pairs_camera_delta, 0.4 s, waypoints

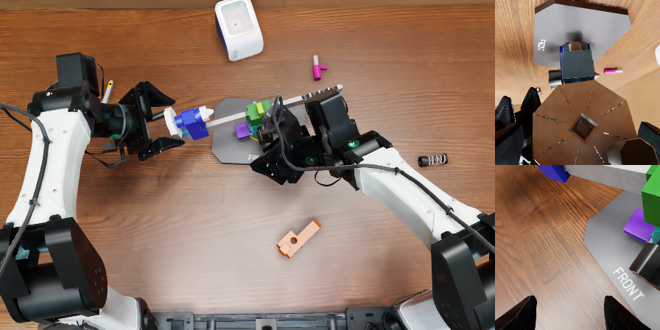R 31 -12 829, -72 9 69, 52 -59 62, 46. L -140 -80 787, 72 -4 69, -25 -95 20, 78. Camera 896, 0 -31 -95

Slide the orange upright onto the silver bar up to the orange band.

R: position x=+7 y=+11 z=-14 rotation rx=-13.3 ry=+6.3 rz=+10.8 grip=+1 | L: position x=+0 y=+0 z=+0 rotation rx=+0.2 ry=-0.1 rz=-0.1 grip=-1
